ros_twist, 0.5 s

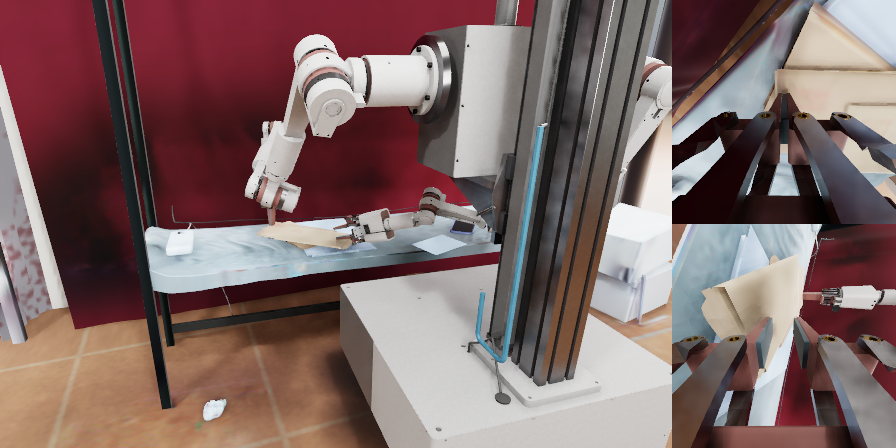R 372 236 63, 78 51 -36, 30 21 93, 23. L 601 418 40, 0 0 -100, -60 -80 0, 0. Camera -807 569 530, 91 -25 -34, -26 -97 0

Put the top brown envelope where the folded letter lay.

right_twist: {linear: {x: -0.126, y: -0.045, z: -0.046}, angular: {x: 0.33, y: -0.51, z: -0.20}}
right_gripper: {position: 0.024}
left_twist: {linear: {x: 0.000, y: 0.000, z: 0.000}, angular: {x: 0.00, y: 0.00, z: 0.00}}
left_gripper: {position: 0.000}
